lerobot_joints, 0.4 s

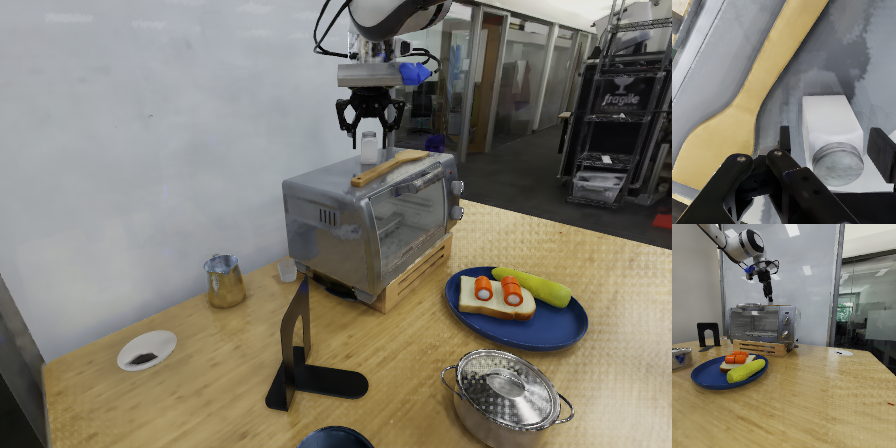R joints 5 37 -7 -61 -5 107 50, 776 -26 287, 14 -16 -98, 76 65 0, 60. Camera 307 530 422, 66 -63 -41, -70 -71 -3
{"j1.pos": 5.2, "j2.pos": 36.8, "j3.pos": -7.1, "j4.pos": -60.9, "j5.pos": -5.0, "j6.pos": 107.1, "j7.pos": 49.8, "grip.pos": 68}

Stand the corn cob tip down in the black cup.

{"j1.pos": 5.6, "j2.pos": 36.2, "j3.pos": -7.1, "j4.pos": -57.1, "j5.pos": -5.1, "j6.pos": 102.2, "j7.pos": 49.6, "grip.pos": 68}
